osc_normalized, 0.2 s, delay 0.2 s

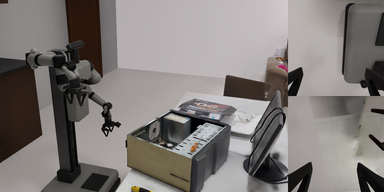R 330 -513 320, 0 0 -100, 98 -17 0, 63. L 119 298 -279, 1 0 -100, 0 -100 0, 89. Base. Camera 1103 -1762 879, -29 89 -34, 95 31 0

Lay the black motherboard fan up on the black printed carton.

[0.000, 0.000, 0.000, 0.000, 0.000, 0.000, -0.42, 0.000, 0.000, 0.000, 0.000, 0.000, 0.000, -0.98, 0.061, 0.010, 0.005]
